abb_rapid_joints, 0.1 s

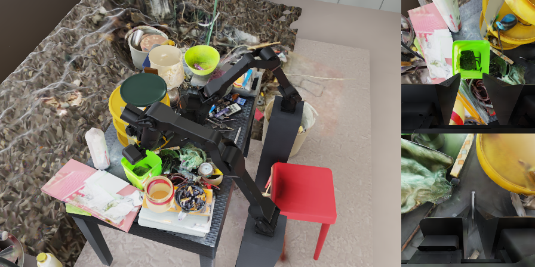R joints 36 122 82 -23 -6 -10, 389 -3 14, 31 35 -88, 74 -67 -1, 8. L joints -8 122 129 -79 0 18, 463 246 191, 28 -4 -96, -43 -90 -9, 43. Camera 79 850 1157, 18 -60 -78, -96 -29 0
T_ROB_R: MoveAbsJ [36.3,121.7,82.0,-22.7,-5.8,-10.1], vmax, fine, tool0;
T_ROB_R: g_MoveTo 8.1;
T_ROB_L: MoveAbsJ [-8.3,122.4,128.6,-79.4,-0.5,18.2], vmax, fine, tool0;
T_ROB_L: g_MoveTo 42.6;

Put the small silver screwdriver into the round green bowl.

T_ROB_R: MoveAbsJ [36.2,121.8,82.0,-22.7,-5.8,-10.4], vmax, fine, tool0;
T_ROB_R: g_MoveTo 0.0;
T_ROB_L: g_MoveTo 43.0;
